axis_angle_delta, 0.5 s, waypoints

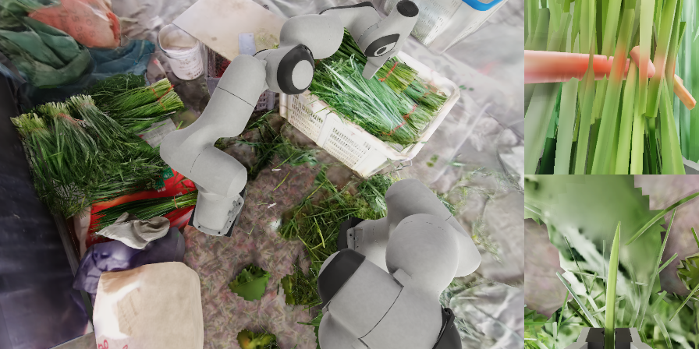R -290 -281 120, 25 -7 -96, 26 97 0, 7. L 668 -172 367, 18 -9 -98, -88 43 -20, 62. Camera -208 81 1160, 34 9 -94, 28 -96 1

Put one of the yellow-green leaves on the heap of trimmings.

right gripper: 1.9
left position: 0.0 0.0 0.0; rotation: 0.94 -0.33 -0.11 0.3; gripper: 7.8
